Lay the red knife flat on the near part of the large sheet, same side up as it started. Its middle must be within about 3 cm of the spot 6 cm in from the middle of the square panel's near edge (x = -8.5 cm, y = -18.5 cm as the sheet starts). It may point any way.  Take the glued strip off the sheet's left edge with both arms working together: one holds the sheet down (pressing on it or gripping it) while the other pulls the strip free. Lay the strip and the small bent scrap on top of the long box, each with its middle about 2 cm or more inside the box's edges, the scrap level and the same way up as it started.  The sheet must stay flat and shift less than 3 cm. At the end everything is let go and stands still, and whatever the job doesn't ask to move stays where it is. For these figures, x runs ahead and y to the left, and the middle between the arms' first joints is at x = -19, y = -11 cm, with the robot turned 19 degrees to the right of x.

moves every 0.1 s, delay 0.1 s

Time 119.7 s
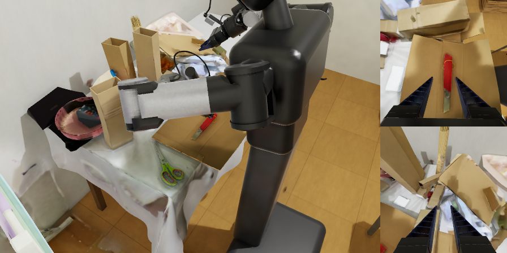C544 R510682573422559519526504596036e622650535 L514711487530581551586501449060e465623401

L500500496499502500500
L500501495
L499501496
L500501495500501501500
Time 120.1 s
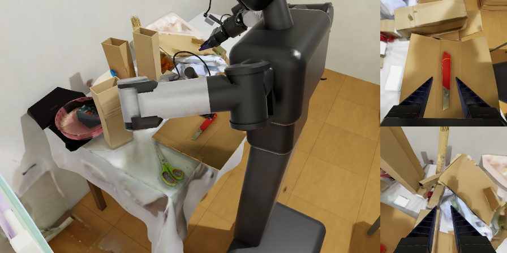C544 R510682573422559519526504596036e622650535 L514711485531581550585501447060e465622400

L502501495499502500500
L501502494
L499501496
L499500498
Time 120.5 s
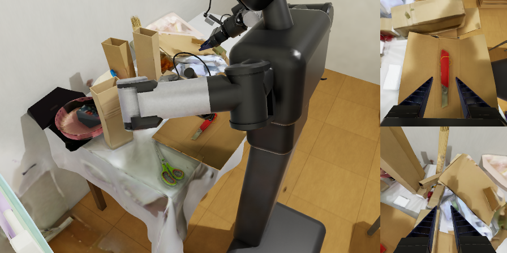C544 R510682573422559519526504596036e622650535 L514711483531582549584500446060e465622399

hold
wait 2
L502506502500501500500
L504511504
L504514506
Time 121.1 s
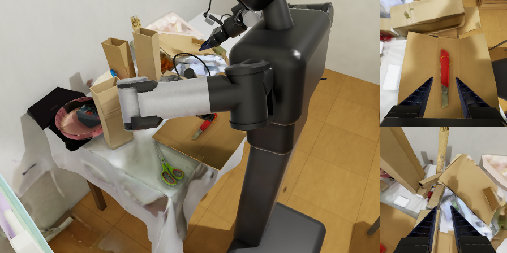C544 R510682573422559519526504596036e622650535 L515712483531582548583500445060e465623400

L504514506
L504514506500501500500
L504514505
L503513505
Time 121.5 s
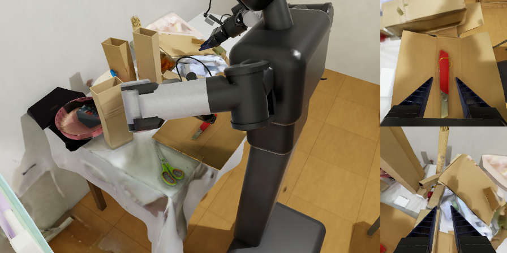C544 R510682573422559519526504596036e622650535 L517718485532582548583501444060e466627403

L502510504
L502509504
L502510504
L502507502
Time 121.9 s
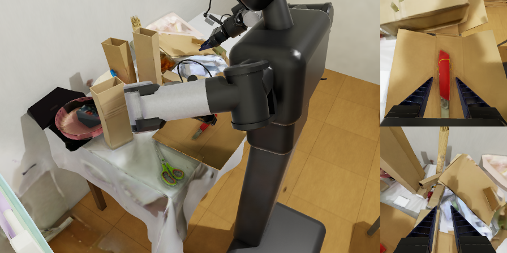C544 R510682573422559519526504596036e622650535 L518721487532582548583501444060e467630405

L501505501
L501505502
L501504501500500500460
L500502501500500500460
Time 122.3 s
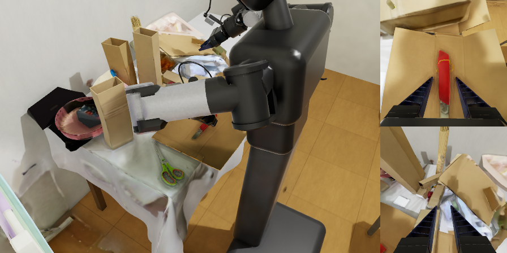C544 R510682573422559519526504596036e622650535 L518723488532582548583501444054e468632406

L500501500500500500460
L499501500499500500472
L499501500499500500473
L499501500500500501473e501504498
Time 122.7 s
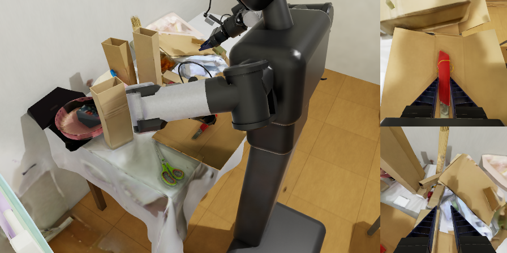C544 R510682573422559519526504596036e622650535 L519723488532582548583500444028e468632406

L499498500e500502497
L500494499
L503489497500503500490
L506486497500507500490
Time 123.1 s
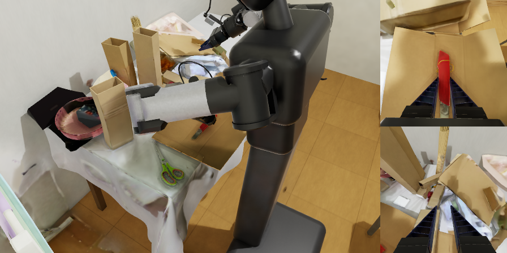C544 R510682573422559519526504596036e622650535 L519722487532582547582501443028e468631406

L507486496500508500490
L507486495501508500490
L506490496501506500490
L503495499
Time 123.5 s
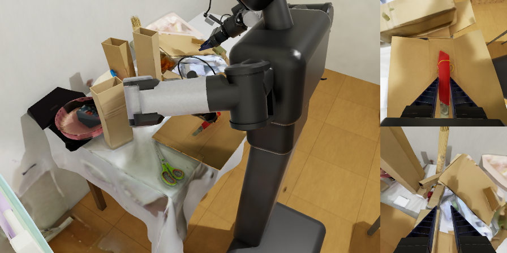C544 R510682573422559519526504596036e622650535 L521718485537582544576501435028e466626407

L501497501
L501498501
L501498501
L501498501
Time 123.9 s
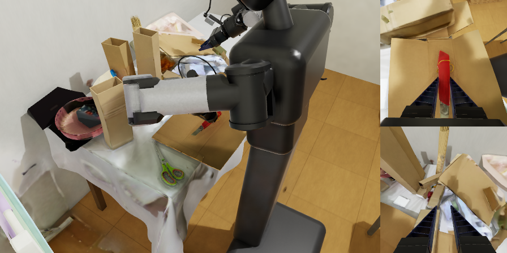C544 R510682573422559519526504596036e622650535 L521717485537582544575501434028e466625407

L501498501
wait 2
L504499496
L509500492
L513501489
L513500489
L512500489
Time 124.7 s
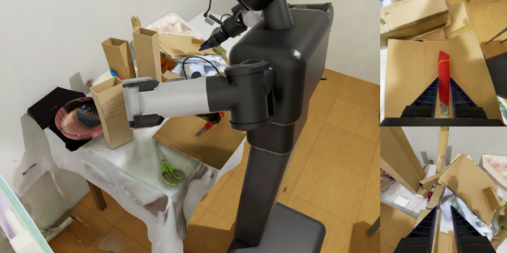C544 R510682573422559519526504596036e622650535 L525717482537582544575501434028e466627405

L511500490
L512501490
L512501490499501499490
L512500489
